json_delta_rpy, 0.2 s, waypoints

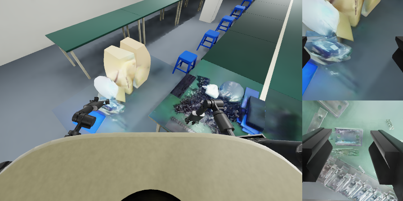R 459 -362 22, -1 0 -100, -14 -99 0, 38. L 608 416 186, 75 2 -66, 1 -100 -3, 78. Base. Camera 120 0 936, 54 0 -84, 0 -100 0

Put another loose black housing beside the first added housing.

{"right": {"position": {"x": 0.0, "y": 2.0, "z": -6.0}, "rotation": {"roll": 0.1, "pitch": -0.4, "yaw": -0.3}, "grip": 0.51}, "left": {"position": {"x": 0.1, "y": -0.5, "z": 0.1}}}
